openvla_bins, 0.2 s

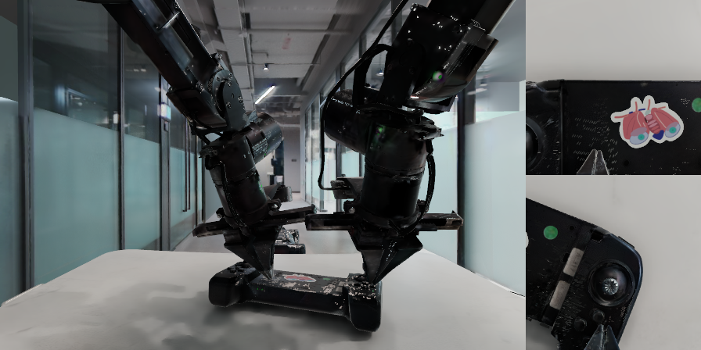R 131 120 396, -1 90 44, 100 0 3, 0. L 8 132 460, 30 91 30, 92 -18 -35, 0. Camera 182, 0 -100 -2

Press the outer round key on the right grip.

127 117 130 133 128 131 119 129 127 129 129 129 128 0
